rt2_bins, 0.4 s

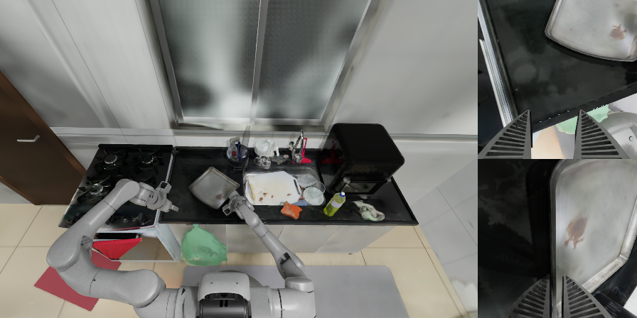R 648 -8 27, 67 20 -71, 48 62 62, 15. L 488 322 155, 29 -10 -95, -34 -94 -1, 64. Camera -72 -16 1268, 63 -3 -77, -1 -100 3

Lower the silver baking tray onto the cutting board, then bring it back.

0 102 121 172 148 112 129 149 128 128 128 128 128 128 116
